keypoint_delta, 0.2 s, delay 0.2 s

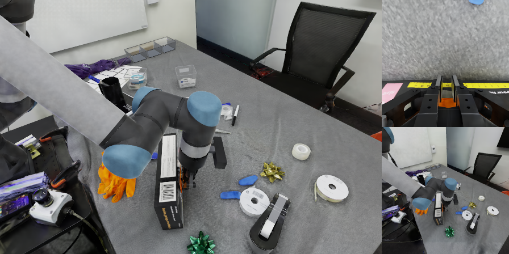R -44 561 376, -21 98 -1, 6 0 -100, 15. Camera 601, -3 67 74, 100 5 0

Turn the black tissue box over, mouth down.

R485510499472492494471492503
